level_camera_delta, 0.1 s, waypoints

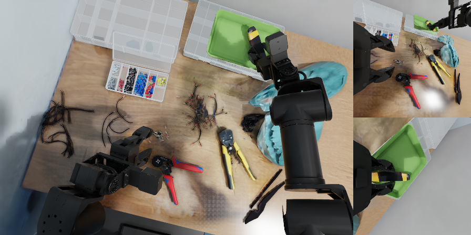R 364 774 370, -2 67 74, 89 -32 31, 32. L -5 746 37, 48 81 35, -11 44 -89, 53. Camera 843, 10 98 15, 100 -10 0

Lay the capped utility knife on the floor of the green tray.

R503504499499500500468 L500500500500500500501
